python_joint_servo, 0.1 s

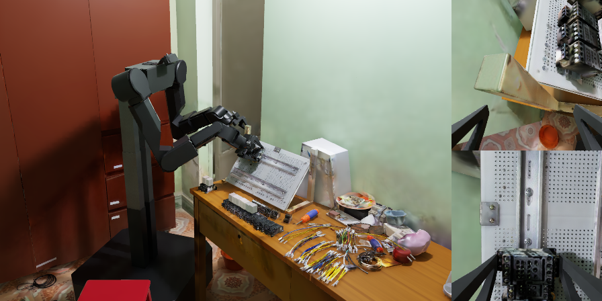R joints -22 -10 31 -95 -61 -60 28, 494 60 183, 69 43 -59, -33 -54 -77, 68. L joints -5 -19 -5 125 2 -14 -66, 373 216 205, 78 -3 -62, -35 -85 -39, 99. Camera 970 -1741 874, -31 89 -34, 94 33 0
right.servo_j([-0.382, -0.167, 0.541, -1.654, -1.060, -1.055, 0.495])
right.gripper.move(0.068)
left.servo_j([-0.085, -0.339, -0.094, 2.180, 0.033, -0.244, -1.144])
left.gripper.move(0.099)

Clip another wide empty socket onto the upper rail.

right.servo_j([-0.379, -0.168, 0.533, -1.643, -1.069, -1.038, 0.481])
right.gripper.move(0.055)
